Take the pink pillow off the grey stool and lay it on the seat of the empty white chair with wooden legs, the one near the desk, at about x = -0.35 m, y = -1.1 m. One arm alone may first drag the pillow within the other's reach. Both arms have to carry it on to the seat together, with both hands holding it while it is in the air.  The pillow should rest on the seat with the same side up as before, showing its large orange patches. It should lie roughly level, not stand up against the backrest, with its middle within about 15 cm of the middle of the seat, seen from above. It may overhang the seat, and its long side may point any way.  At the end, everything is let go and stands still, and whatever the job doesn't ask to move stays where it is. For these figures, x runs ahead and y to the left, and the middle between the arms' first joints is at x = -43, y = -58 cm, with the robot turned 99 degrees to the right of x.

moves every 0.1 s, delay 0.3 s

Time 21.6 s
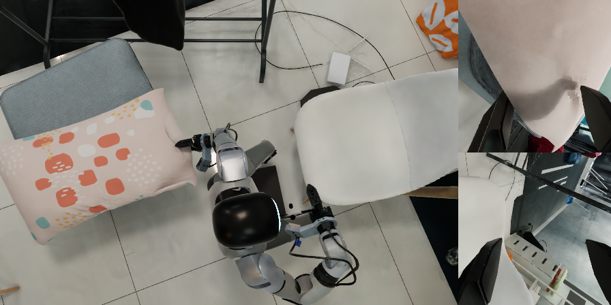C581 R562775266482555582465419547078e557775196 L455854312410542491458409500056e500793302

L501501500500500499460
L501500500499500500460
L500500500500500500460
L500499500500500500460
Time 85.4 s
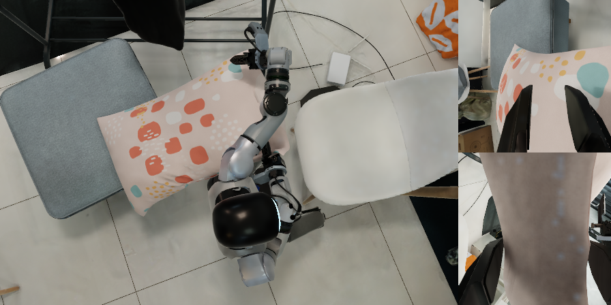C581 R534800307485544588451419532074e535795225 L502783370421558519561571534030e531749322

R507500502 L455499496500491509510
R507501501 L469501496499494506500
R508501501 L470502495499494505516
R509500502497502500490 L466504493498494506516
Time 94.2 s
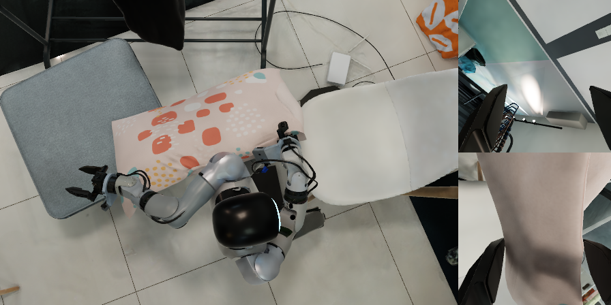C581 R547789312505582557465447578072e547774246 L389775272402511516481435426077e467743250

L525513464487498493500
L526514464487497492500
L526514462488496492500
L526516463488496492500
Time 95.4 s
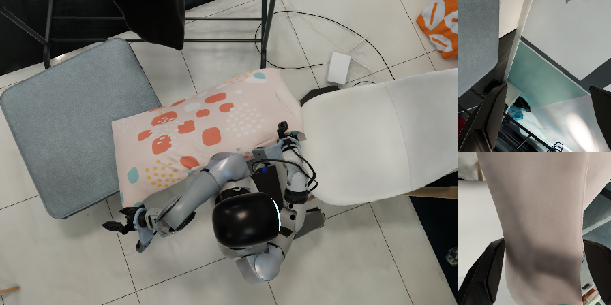C581 R547789312505582557465447578072e547774246 L415792244410543501461420454077e469731251

L508529491488506493500
L507530495488507493500e485525513
L508533498488508493500
L503518494491505497500
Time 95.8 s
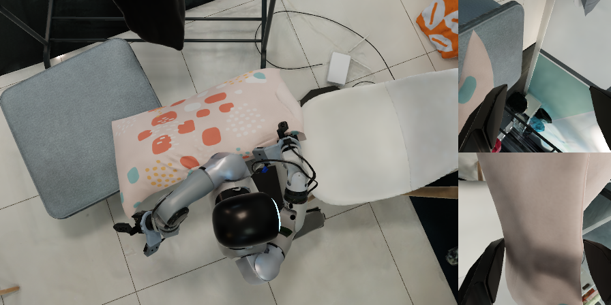C581 R547789312505582557465447578072e547774246 L419803243415553500451421465077e465738254

L502513492493503499500
L503513494494503498500e493517510
L505516497494504497500e492519513
L502511495495503499500
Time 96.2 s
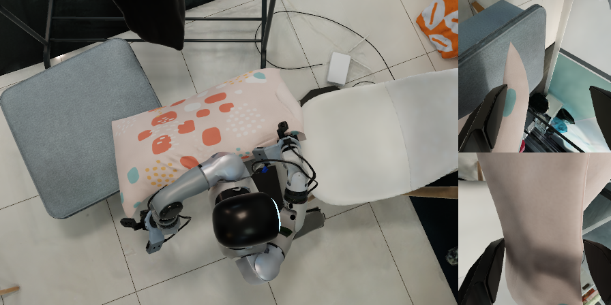C581 R547789312504582557465447578072e547774246 L421812245419559504442422475077e461745258

L500506492495502500500
L500506493495502500500
L501506493495502500500e496513510
L500506493495502500500e496515512
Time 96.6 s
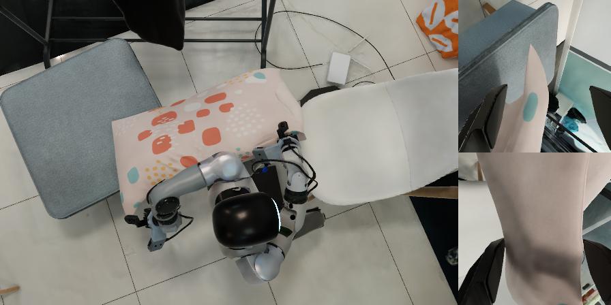C581 R547789312504582557465447578072e547774246 L424818248422562506438424480077e459750261

L499504492495502500500
L499502490495501501500
L499500491496501501500
L498499492496501501500e499506504
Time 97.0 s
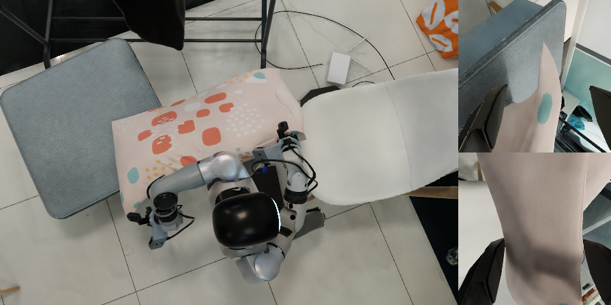C581 R547789312505582557465447578072e547774246 L425821249424564508436425483077e458753264

L498498491496500501500e499505504
L497498490496500501500
L497497489496500501500
L498498491496500501500
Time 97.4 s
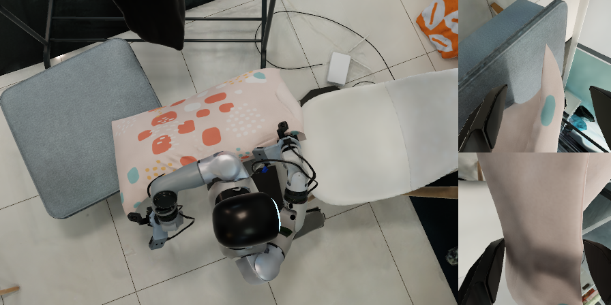C581 R547789312504582557465447578072e547774246 L425822249424564508435426484077e458754265

L499499493497500500500
L500499496
L499499498
hold
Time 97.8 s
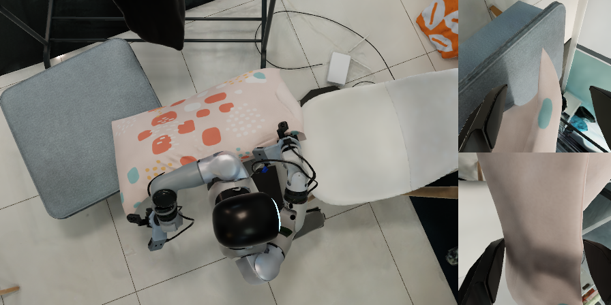C581 R547789312504582557465447578072e547774246 L425822247423564506436425485077e458755265

hold
hold
hold
L498499505503504503500
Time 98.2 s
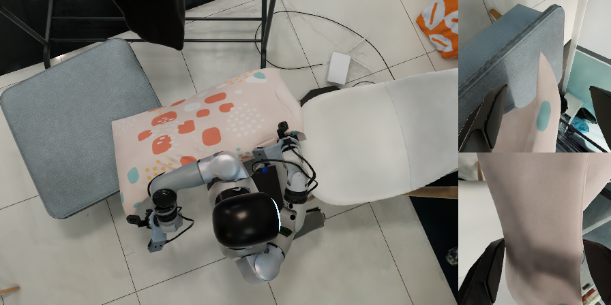C581 R547789312505582557465447578072e547774246 L424821247423564506436424486077e458755265

L495498510505507506500
L493498515507510508500
L492497517508510508500e503517501
L492497517509510508500e504519502
L490495516508510509500
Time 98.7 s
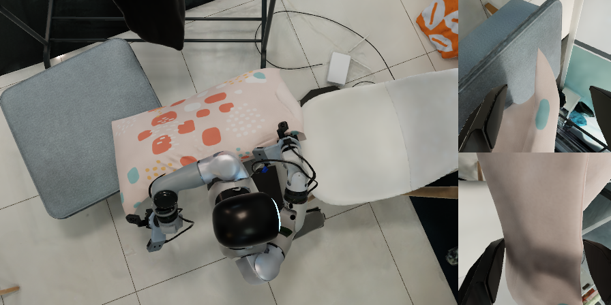C581 R547789312505582557465447578072e547774246 L423821249421560513439422487077e459758264

L487494512507508510500
L488497513506507508500
L492498510505505505500
L491499509504503504500
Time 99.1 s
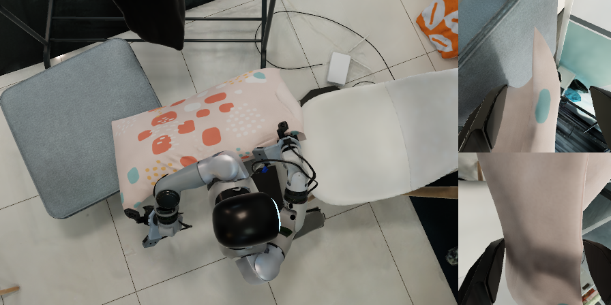C581 R547789312505582557465447578072e547774246 L421821254418551527445418486077e460763264

L492501506503502503500e504512502
L491502506503502503500e505513502
L493499503
L492497501501500503500
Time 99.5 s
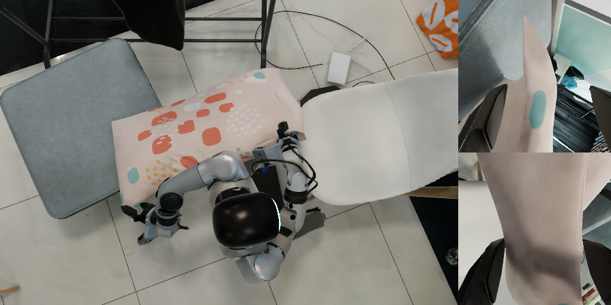C581 R547789312505582557465447578072e547774246 L418822257418546534448416486077e462766263

L493500503501500502500
L491500504502501503500
L491499504502501503500
L492497503502500503500
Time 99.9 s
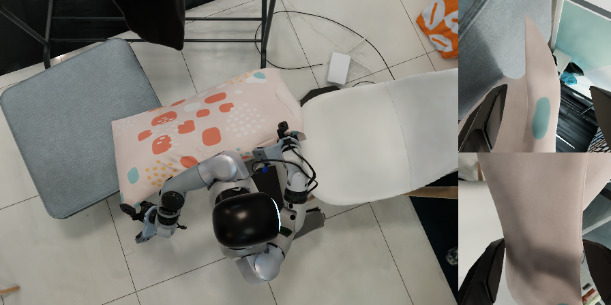C581 R547789312504582557466447578071e547774246 L417823258418545536448416487077e464769263

L494497502502499503500
L495496501502498503500
L496495501502499503500
L496495501501499503500
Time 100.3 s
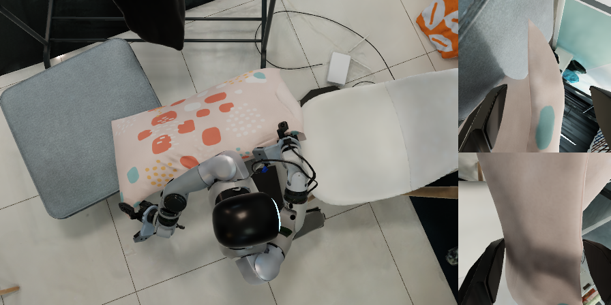C581 R547789312504582557466447578071e547774246 L416824259419545538447416487077e465770262

L496495501502499503500
L496495501501499502500
L496496500
L497497500
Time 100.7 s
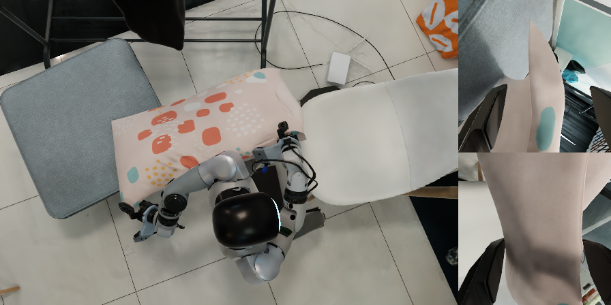C581 R547789312504582557466447578071e547774246 L416824259419544537448416487077e465770262

L498497499
L498497499
L498497499
L499499499
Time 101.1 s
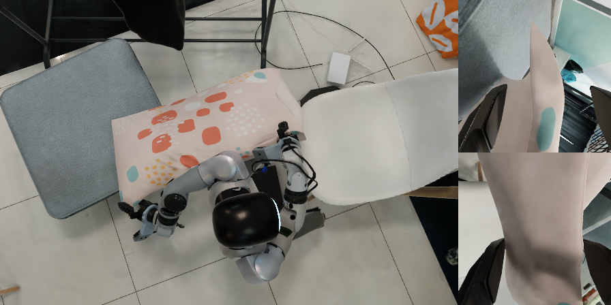C581 R547789313504582557466447578071e547774246 L415823259418544538448415486077e465770262

hold
hold
hold
L500500499500500500460
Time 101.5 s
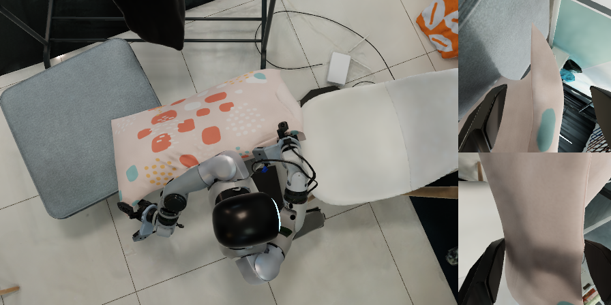C581 R547789312504582557466447578071e547774246 L415823259418543537449415486078e465770262

L500500500500500500460
L499499500500500501460
L499499501500500501460
L499500501500500501460
L500500501500500500460
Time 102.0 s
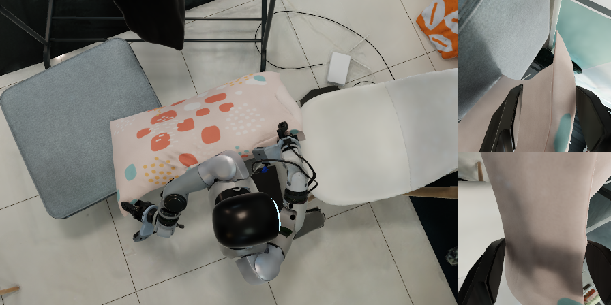C581 R546789312504582557465448578070e547774246 L415823259418543537449415485043e465770262

L500500501500500500464
L501501500500500500467
L501501499500500500471
L501501499500500499475
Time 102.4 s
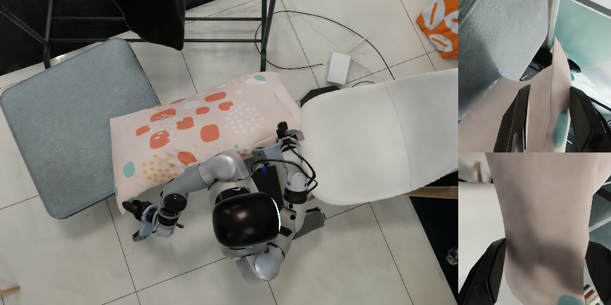C581 R546789313504582557465447578070e547774246 L414822259417542538450415485029e465770262

L501501500500500499476
L501501500500500499476
hold
hold
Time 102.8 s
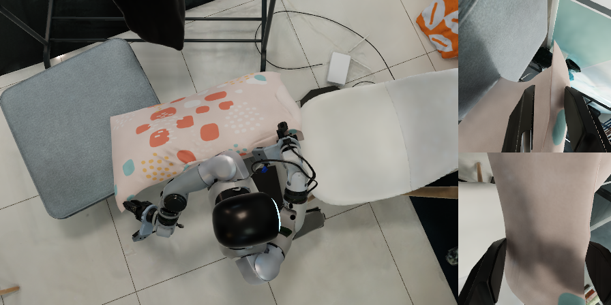C581 R546789313504582557465447578068e547774246 L415823259417542537450415485024e465770262

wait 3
L500501500500500500540
L500500500500500500540
L500501500500500500540
R497499500 L502502500500500499527
R497499500 L503503500500500499513
R497500500 L503503500500501499505
R498500500 L503503500
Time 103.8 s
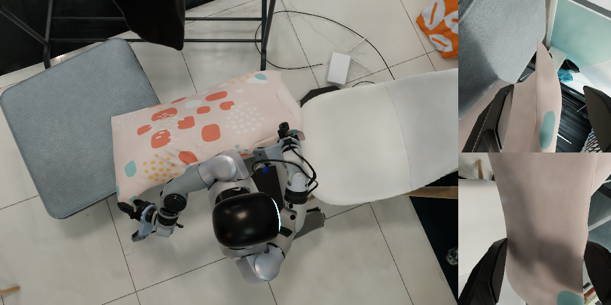C581 R547789312505582557465448578067e547774245 L414822259417541537451414485072e464770262

R498500500 L502503501
R498500500 L501502502
R498500500 L501501502498504498500
L501500503496507498500
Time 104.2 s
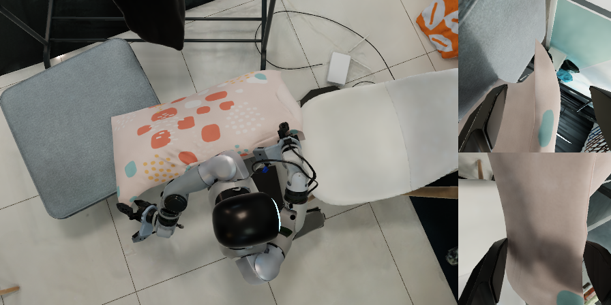C581 R547789312505582557465448578067e547774245 L414822259417541537451414485077e465770262

L500499504494510497500
L499498503494510498500
L499498503494510498500
L499499504494510498500
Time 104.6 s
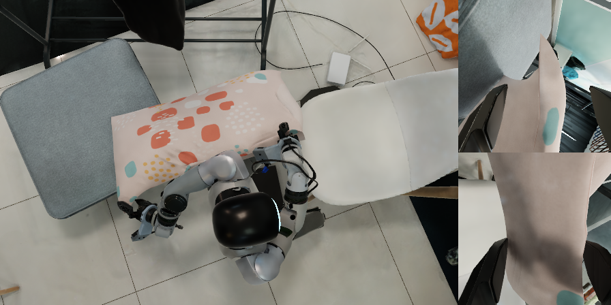C581 R547789312505582557465448578067e547774245 L415823260421545541448415491077e465770261

L497499505495509498500
L495499506496507499500
L494498506497505500500
L493497506498504501500
